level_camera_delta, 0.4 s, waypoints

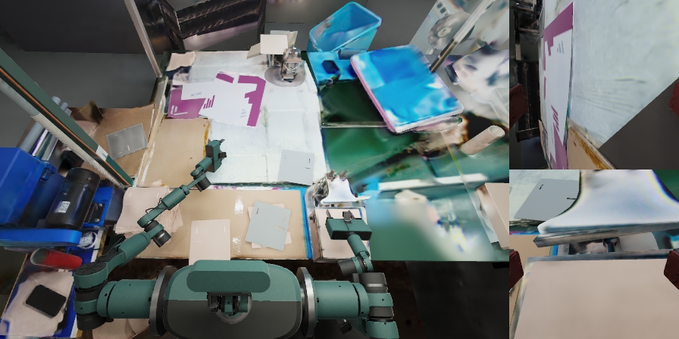R 386 984 301, 0 61 79, 100 2 -2, 86. L -153 1120 713, 36 50 79, -1 85 -53, 86. Camera 1186, 2 89 46, 100 -2 0

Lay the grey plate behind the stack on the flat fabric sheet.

R500500500 L415511474500502500501
